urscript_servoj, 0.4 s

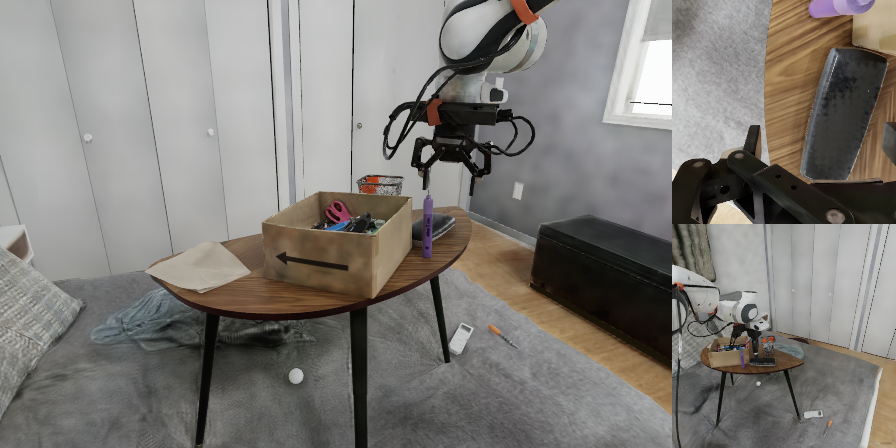R joints -10 7 12 -114 -2 122 62, 586 22 108, 4 1 -100, 85 52 4, 88. Camera 32 614 304, 82 -49 -31, -52 -85 -3
servoj([-0.1729, 0.1256, 0.2136, -1.9890, -0.0268, 2.1219, 1.0892])
rq_move(2)

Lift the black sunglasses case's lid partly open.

servoj([-0.1722, 0.2098, 0.2038, -1.9020, -0.0261, 2.1391, 1.1984])
rq_move(0)
